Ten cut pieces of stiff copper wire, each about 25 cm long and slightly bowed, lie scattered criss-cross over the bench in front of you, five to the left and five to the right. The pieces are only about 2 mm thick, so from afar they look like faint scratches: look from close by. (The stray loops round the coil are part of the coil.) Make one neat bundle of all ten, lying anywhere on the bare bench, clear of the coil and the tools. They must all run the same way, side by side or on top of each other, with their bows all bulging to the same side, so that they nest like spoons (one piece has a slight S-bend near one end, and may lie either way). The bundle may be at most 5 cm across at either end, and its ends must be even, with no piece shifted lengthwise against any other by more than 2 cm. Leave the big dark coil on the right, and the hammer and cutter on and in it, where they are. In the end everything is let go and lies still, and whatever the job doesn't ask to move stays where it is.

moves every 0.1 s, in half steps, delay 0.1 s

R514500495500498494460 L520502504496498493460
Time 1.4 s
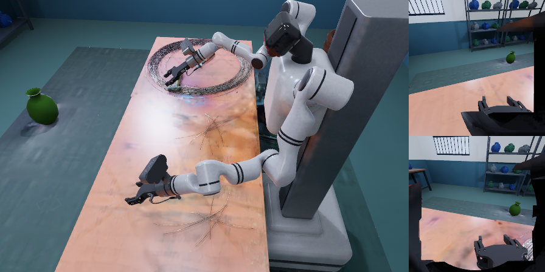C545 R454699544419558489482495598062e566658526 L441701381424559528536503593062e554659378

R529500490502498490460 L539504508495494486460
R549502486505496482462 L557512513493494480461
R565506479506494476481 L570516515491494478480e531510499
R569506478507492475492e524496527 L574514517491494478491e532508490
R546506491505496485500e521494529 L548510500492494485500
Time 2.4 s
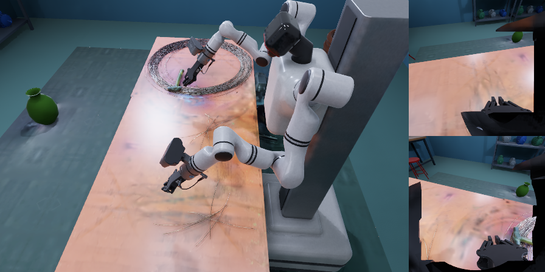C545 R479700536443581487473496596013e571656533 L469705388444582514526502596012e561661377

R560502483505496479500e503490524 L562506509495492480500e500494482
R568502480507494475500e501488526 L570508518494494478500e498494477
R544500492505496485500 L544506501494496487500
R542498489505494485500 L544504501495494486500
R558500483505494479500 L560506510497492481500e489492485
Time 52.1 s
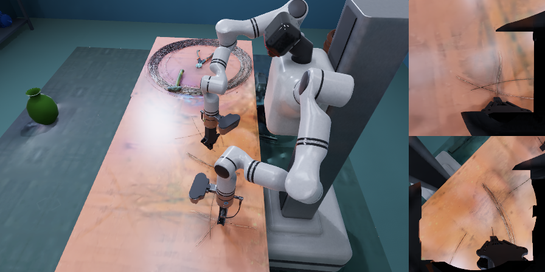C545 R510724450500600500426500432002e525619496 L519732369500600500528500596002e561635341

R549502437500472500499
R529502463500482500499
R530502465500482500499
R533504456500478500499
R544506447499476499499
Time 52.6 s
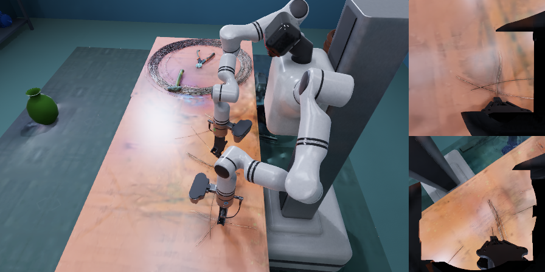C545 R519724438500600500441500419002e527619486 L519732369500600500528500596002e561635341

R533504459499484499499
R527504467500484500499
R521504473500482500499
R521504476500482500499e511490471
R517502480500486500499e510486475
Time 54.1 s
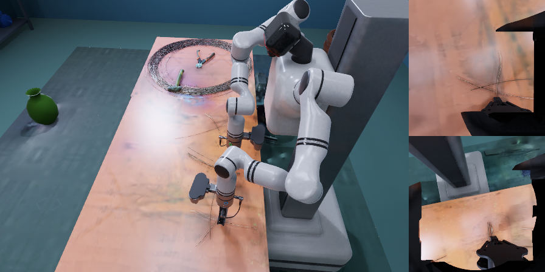C545 R530726425500600501476501403002e534618471 L519731369500600500528500596002e561635341

R499508496494500500499
R497518494490500501499
R497522497489500502499
R497522497491500502499
R499516499
R501512499
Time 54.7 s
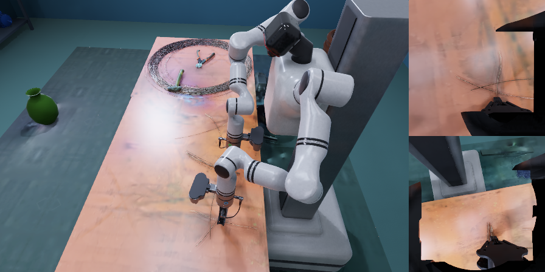C545 R529730424498600494477494403002e533620475 L519731369500600500528500596002e561635341

R504508499
R503504500
R503502500500500500514
R501502499500500500511
R501502499499500499508
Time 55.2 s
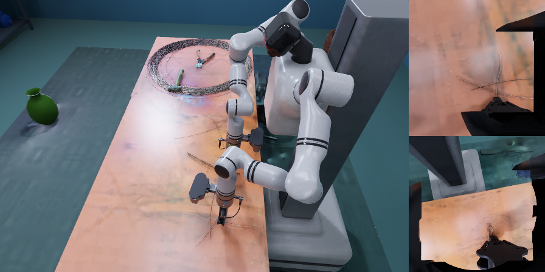C545 R529731424498600494476493403008e533621475 L519731369500600500528500596002e561635341

hold
hold
hold
hold
R500488500503500500500
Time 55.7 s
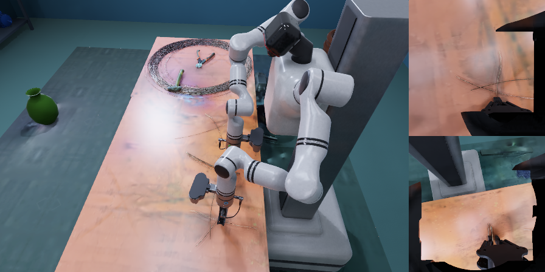C545 R529732424499600493476493403012e533621475 L519731369500600500528500596002e561635341

R500480500
R499472501509500498500
R498470504513500496500
R501482501508500500500
R505496503
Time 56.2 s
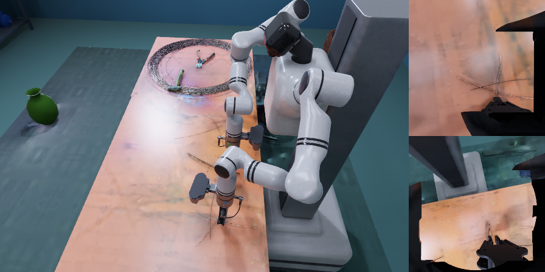C545 R529726424500600499476499403012e534618472 L519731369500600500528500596002e561635341

hold
hold
hold
R496500517501506499500 L499484511
R494498529501510499500 L497468524
R487496552500518500500 L494470541500504500499
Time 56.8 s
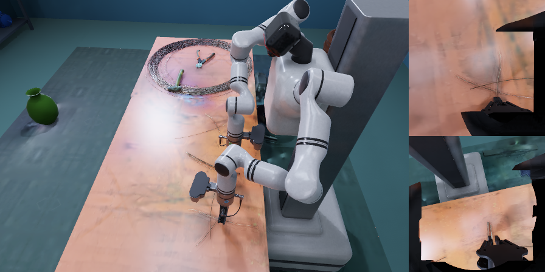C545 R530726427500600500473500404012e532617474 L519728371500600500528500596002e559635341

R484494566499524501500 L493480549
R476492572499526501500 L493484558501506499499
R482494543500516500500 L495490537
R484496542500516500500 L493496544501506501499
R490498555500522500500 L495498561
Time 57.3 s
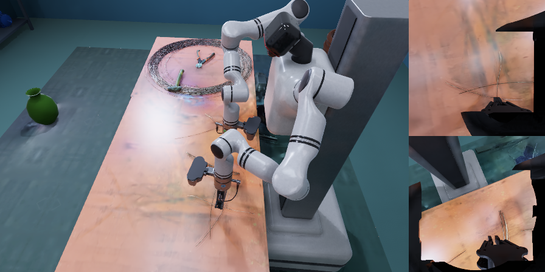C545 R527725440500600500457500410012e526614486 L518725381500600500530500595002e553636344

R482496573501526501500e483512580 L490494582501508501499
R486496542499516501500e493522560 L492496551500506500499
R487500549500518500500 L493498552500508500499
R488500559499524499500 L493500560500508500499
R480500574500526500500 L491498580503510500499e467528556
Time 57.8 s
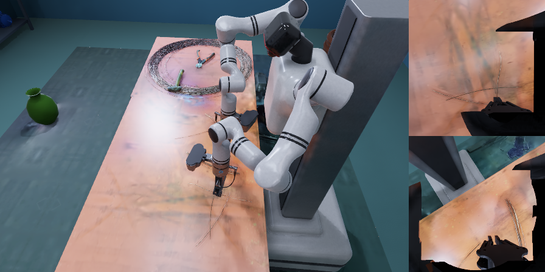C545 R525724453500600500441500419012e523616500 L516724395500600499535501594002e545640353

R486498545500516500500e503518554 L495498548e482520537
R489500545500516500500e510524556 L496500552500506500499
R493504558500522500500 L494502562500506500499
R486502577501528501500 L493502582503510500499
R488500546500518500500 L496502549500506500499
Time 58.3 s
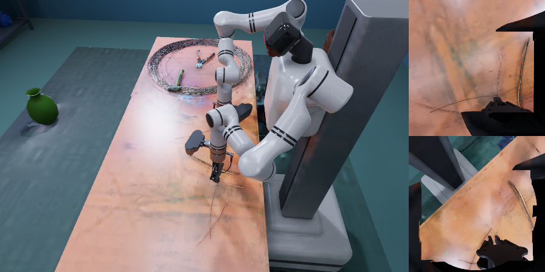C545 R522724468500600500427500432012e524618515 L514724410500600500540500592002e538644364

R489502548500516500500e517516549 L494502551500506500499
R490504558500522500500e524520562 L493504560500506500499
R489506580501528499500 L493504579501508501499
R490502546500518500500 L497502551
R491502541500516500500 L498502540
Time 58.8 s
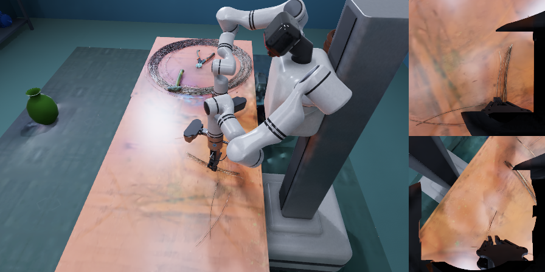C545 R519725482500600500416500446012e528619529 L513725424500600500545500590002e533645377

R494504541500516500500 L497504535500502500499
R490504549500516500500 L498502540
R494504535500514500500e521510532 L497502532
R494502529500512500500e518512526 L497502527500502500499
R499504525500508500500 L497500521
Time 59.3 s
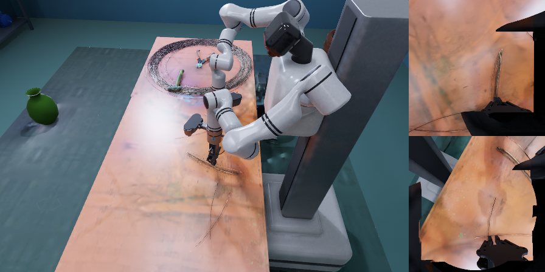C545 R517725491500600500410500457012e532619537 L512726432501600499546500589002e531645384

R499502517 L499500514
R498500510500504500500 L499502511
R497500511500506500500 L498502513501502501499
R496502514500506500500 L498500515e487488506
R496502517500506500500 L499500514e484484506
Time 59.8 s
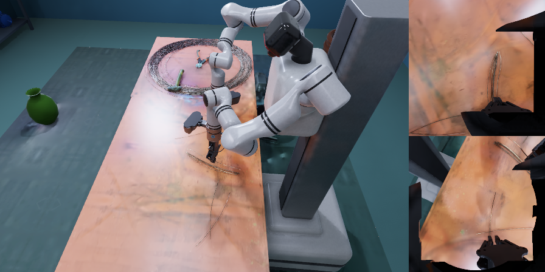C545 R517726495500600500408500462012e534620540 L512726435500600500547500588002e530645387

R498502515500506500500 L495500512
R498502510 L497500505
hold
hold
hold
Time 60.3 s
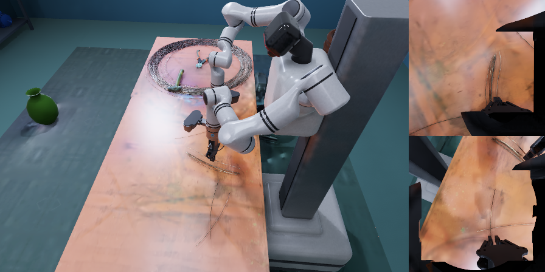C545 R517726498500600501407500464012e535620541 L511726437500600500547500588002e528643388

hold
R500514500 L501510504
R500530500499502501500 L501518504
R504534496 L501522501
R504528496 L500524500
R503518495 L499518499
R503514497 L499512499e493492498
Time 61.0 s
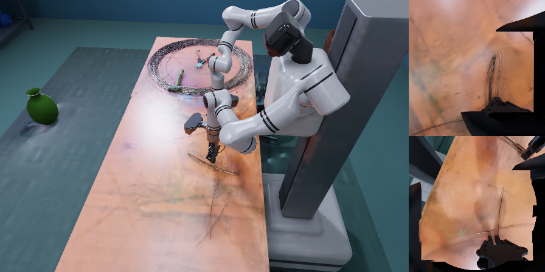C545 R516732498499600500406499466012e536623540 L512730437500600500547500588002e529644388

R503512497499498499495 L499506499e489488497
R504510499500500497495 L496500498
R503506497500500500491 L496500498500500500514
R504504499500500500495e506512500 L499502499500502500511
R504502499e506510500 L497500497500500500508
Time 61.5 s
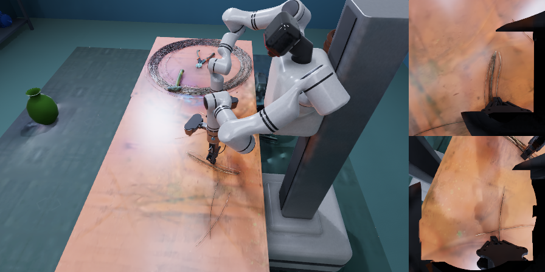C545 R516734498499600500406499466000e536625540 L512731438500600500547500588007e528643388

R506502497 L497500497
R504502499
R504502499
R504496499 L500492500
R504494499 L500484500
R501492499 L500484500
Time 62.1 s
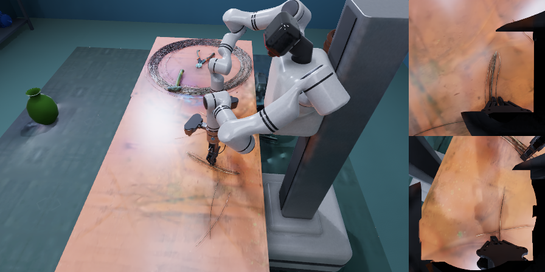C545 R517734497500600500406500466000e537625540 L512731437500600500547500588011e528643388

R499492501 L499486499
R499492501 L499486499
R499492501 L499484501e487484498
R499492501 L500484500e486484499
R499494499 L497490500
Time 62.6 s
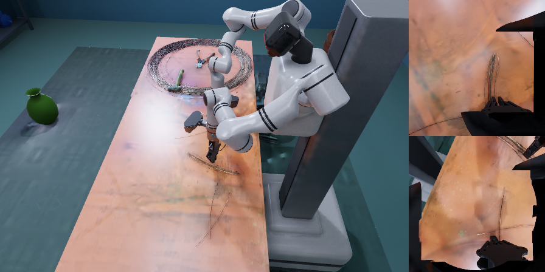C545 R517732498500600500406500466000e537625540 L512727437500600500547500588011e526641387

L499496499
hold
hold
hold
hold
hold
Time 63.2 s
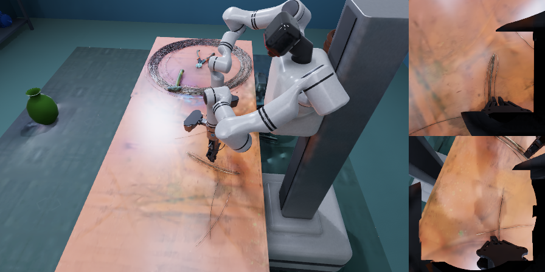C545 R517732497500600500406500466000e537624540 L512726437500600500547500588011e526640386

R497494500500500500514 L502496472500488500500
R492488500500500500512 L503494441500474500500
R492488500500500500509 L502498436497474500500
R486494499 L501498438497476500500
R479500500 L503496435500476500500
R476504497 L503498422500474500500
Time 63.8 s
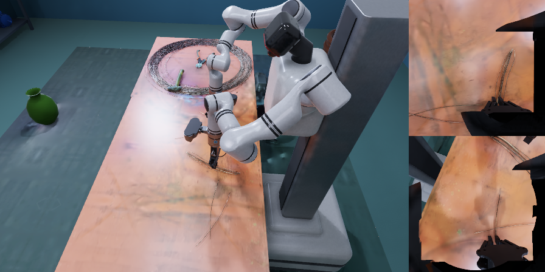C545 R514730497500600500406500466012e536623540 L513724425501600501529499596011e529641376

R488508495 L504498421499472501500
R496512496 L504500421497472500500
R500514497 L504500424499474499500
R501512499 L505502425500472500500e548504449
R500510497 L507504424500472500500e552504450
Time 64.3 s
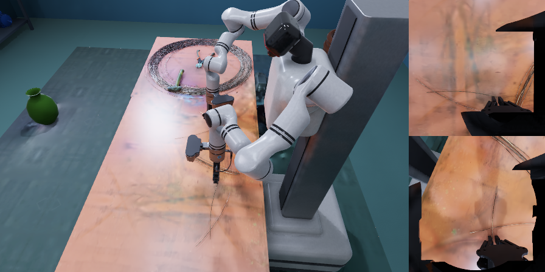C545 R512732497500600500406500466012e535624538 L514724407500600501506499600011e537640360

R500510497 L510506424497474500500
R501508499500500500495 L508504425497474500500
R501508499500500500495 L507506427500472500500
R500506500 L507506430500474500500
R500504500 L507504454499484499500
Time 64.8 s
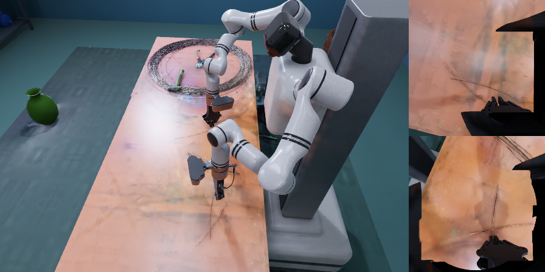C545 R512733497500600500406500466005e535625538 L515725389500600501482499598011e549639350

R503504500500500500496 L505504463499486499500
R503504500 L505504466500484500500
L506506462500484500500
L503506470500488500500
L503504476500490500500
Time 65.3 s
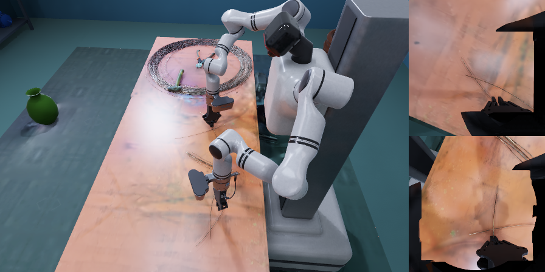C545 R512734497500600500406500466002e535625538 L516725380500600500468500595011e555638345

L502502482500492500500
L502502485500494500500
R501496499 L502502493500458500500e515522511
R501492499 L503502497500422500500e520536522
R501488501 L507506502500412497500
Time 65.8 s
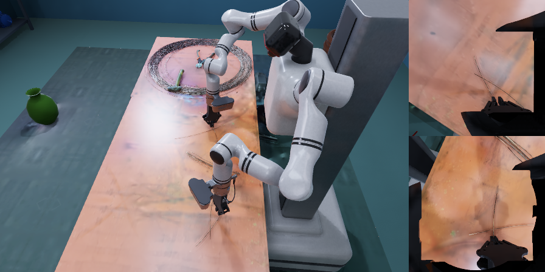C545 R512733497500600500406500466002e535625538 L516725376499600500445500584011e558639345

R497486503 L505504503501412499500
R497492503 L504504504501452499500
R497496500 L505504503501490499500
hold
hold
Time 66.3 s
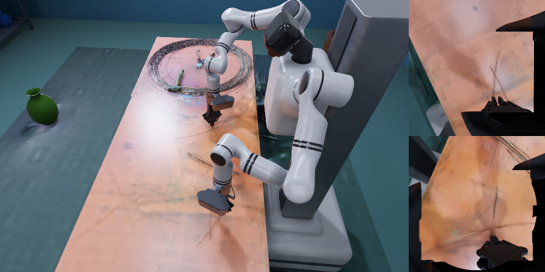C545 R512732497500600500406500466002e535624538 L517726376500600500413500550011e561644349

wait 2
R500476500500518500499 L501518501
R500454500500534500499 L501532501500502500500
R497468503500564500499 L503532500
R497492505501590499499 L500526500
R501502504501596499499 L500518500
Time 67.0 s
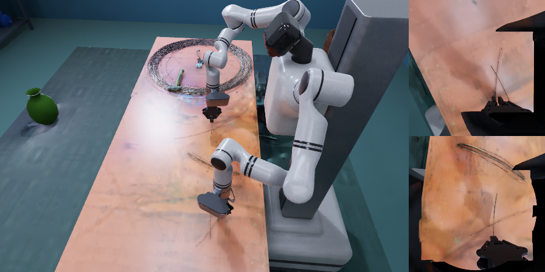C545 R512725497500600500400500504002e535623540 L517731376500600501414500550011e562646350

R503502500500596500499 L500514500
R504502499500596500499e523538501 L500510500499500499495
R504504499500596500499e523542498 L501508499499500499495
R508504490499568499499 L503506497500500500492
R504502480499544499499 L504504496
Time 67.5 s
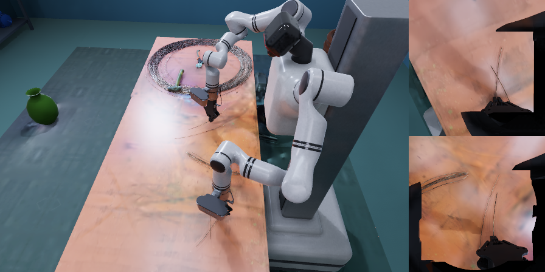C545 R511725497499600500440500580002e539629539 L516733377500600501414499550003e562646351

R500498455500538500499 L504498496
R498496438501536499499 L504492496
R497494422499528499499 L504490496
R498496423500524500499 L501492499
R498496423500522500499 L501492499
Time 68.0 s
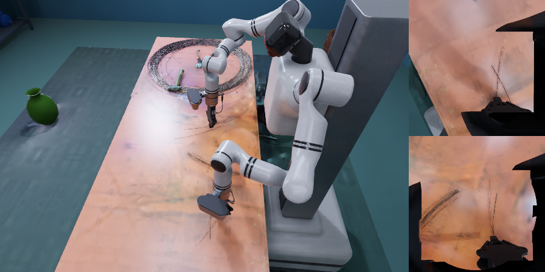C545 R511725484500600500471500596002e536633530 L517732376500600501414500550002e562646350

R500498449499512501499 L501494499
R498498450499512501499e495514456
R496500439500520500499
R499500418499522499499
R501500448500512500499
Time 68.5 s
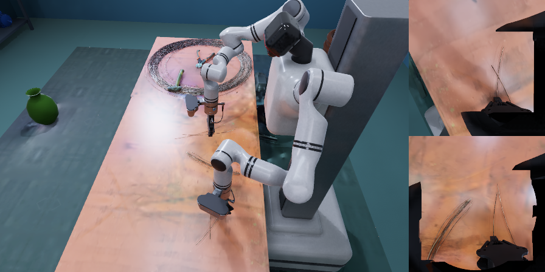C545 R510724469500600500490500599002e533636516 L517732376500600501414500550002e562646350

R500500449500514500499
R498502440500522500499
R499502421500522500499
R502502445500512500499e491482449
R502502445499512501499e493478450
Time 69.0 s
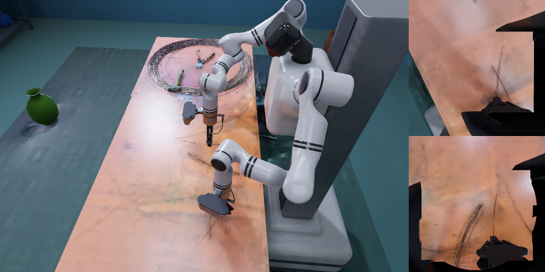C545 R509724454500600500508500600002e532635500 L517732376500600501414500550002e562646350

R496504442500520500499
R498504432500518500499
R504504445499514499499
R502502455499514501499
R500504465500516500499
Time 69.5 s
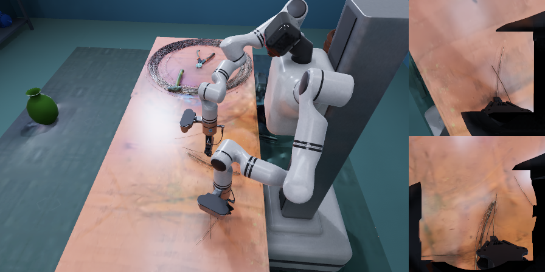C545 R508725441500600500524500597002e532630486 L517732376500600501414500550002e562646350

R500504467500514500499e502472460
R499500474499512501499
R500500476499508501499
R501502483500508500499e504472469
R498500480500516500499
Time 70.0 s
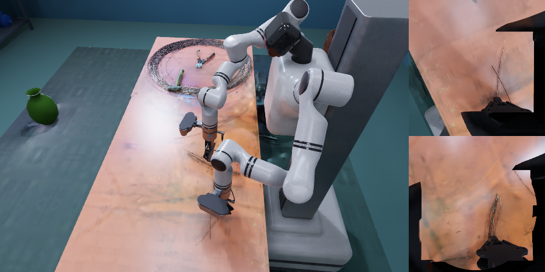C545 R508726435500600500535499594002e533625478 L517732376500600501414500550002e562646350

R497500481500522500499
R495500480499524501499
R499500484500514500499
R499500493
R499500496
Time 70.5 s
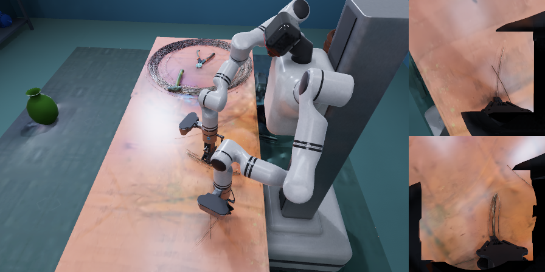C545 R508726432500600500549500587002e534619472 L517732376500600501414500550002e562646350

R499502496
hold
hold
hold
hold
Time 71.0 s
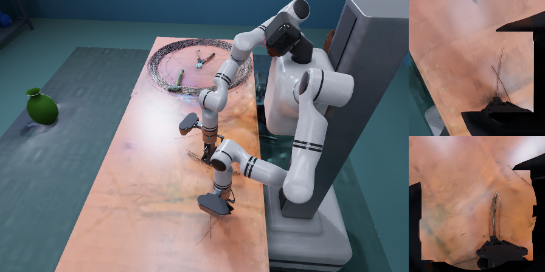C545 R508726432500600500549501587002e534618472 L517732376500600501414500550002e562646350

hold
R501510501497500503499
R503518503493500504499
R498520504493500504499
R490518504491500505499
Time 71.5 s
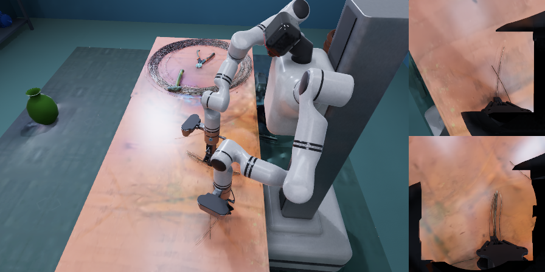C545 R509728432498600497548504587002e532618474 L517732376500600501414500550002e562646350

R499516501494500503499e493518525
R498512504e501524516
R500508506
R504504504
R500502503500500500514
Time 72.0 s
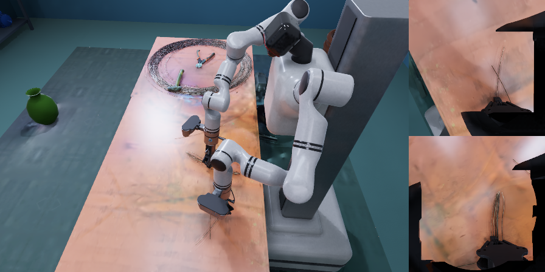C545 R508731432496600493548508587002e531621478 L517732376500600501414500550002e562646350

R500502503500500500511
R501500501501500499508
hold
hold
hold
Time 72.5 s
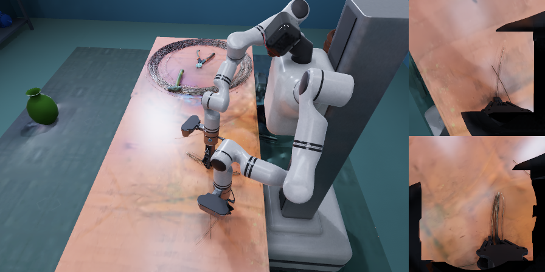C545 R508731432496600494548507587012e531621478 L517732376500600501414500550002e562646350

hold
R501490501
R501480501504500499500
R494472503509500498500
R496470501512500495500
R504484499507500496500
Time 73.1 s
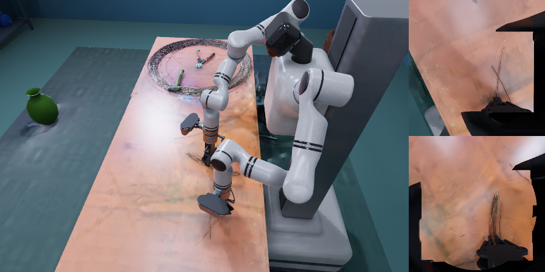C545 R507727432498600498549503587012e532619476 L517732376500600501414500550002e562646350

R506498497
hold
hold
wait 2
R498498504500498500500 L498484504500514500499
R498498507500496500500 L498470507500528500499
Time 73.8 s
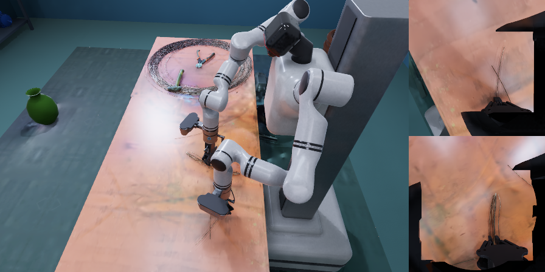C545 R508726432499600500548501587012e533619473 L517731376500600501414500552002e562646350

R495498515500490500500 L498470515499534501499
R490496522500486500500 L499476520497536500499
R488494532500482500500 L497486535500540500499
R487494539499478501500 L495492542500540500499
R483494550499474501500 L496494555500538500499
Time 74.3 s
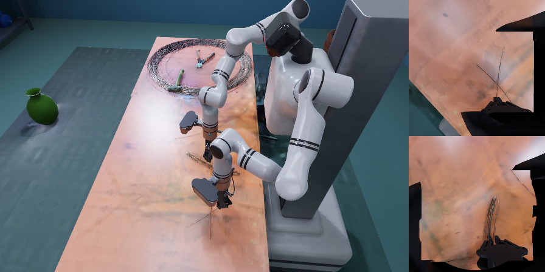C545 R508725437500600500536500593012e530617479 L517725382500600500435501576002e556643349

R479492557500472500500 L494494565501538501499
R478492563500474500500 L492494572501538501499
R482494564499476501500e482502573 L493496573500536500499
R485496549500484503500e490510558 L494496556500524500499e472516538
R486500553501486501500 L494498556500522500499e475516541
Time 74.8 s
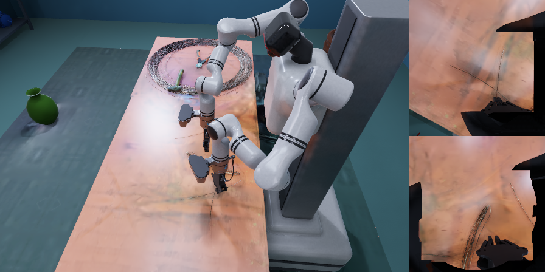C545 R505724451500600500512500599012e524615494 L516724398500600500463500593002e546644357

R490500558500480500500 L497502565500526500499
R484500563500482500500 L495500572503526500499
R481500563500480500500 L495502569501528501499
R482502564499476501500e504512561 L496504573500534500499
R487502549499484501500e506514548 L495502558500524500499
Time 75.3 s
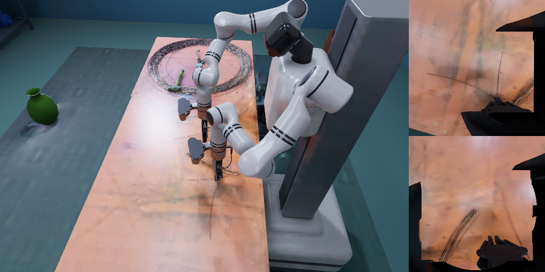C545 R503724465500600499492501600012e523615507 L515724413500600499485501599002e539646367

R490504546501484501500 L496502552503524500499
R492504542500478500500 L499504550501530499499
R491502538500484500500 L499502547500524500499
R493502531500488500500 L499502538501522501499
R494502524500486500500 L500504533501524501499
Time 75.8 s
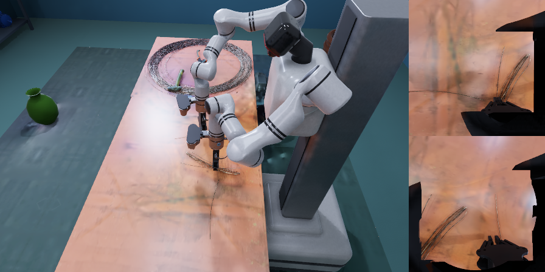C545 R500725476500600500475500597012e524617516 L514725425500600499508501600002e533646377

R494502524500488500500e509512522 L498504528500522500499
R496502517500492500500e507514520 L499502523501516499499
R498502518500494500500 L500502518501516499499
R498502515500492500500 L501502516500518500499
R495500515500492500500 L502502520500520500499
